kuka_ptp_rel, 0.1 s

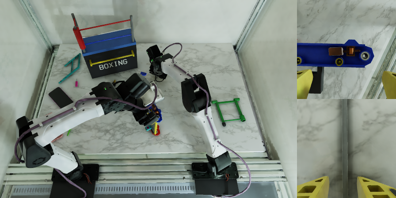R joints 28 145 123 -44 13 49, 536 -75 19, 45 -2 -89, -39 -90 -18, 31. L joints -56 84 83 -55 3 6, 195 -15 234, 24 -49 -83, -90 -44 0, 80. Camera -170 -5 946, 50 -1 -87, -1 -100 1

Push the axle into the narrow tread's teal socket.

R: GRIP(30.1)
L: GRIP(80.5)
